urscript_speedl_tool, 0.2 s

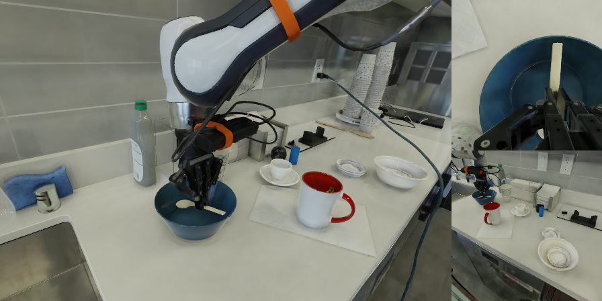R -25 328 420, 15 98 -12, -64 0 -77, 11. Camera 393, 3 43 90, 100 -8 0

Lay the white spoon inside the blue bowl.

speedl(in_tool([0.000, -0.001, 0.003, 0.00, 0.00, 0.00]), a=5)
rq_move(179)
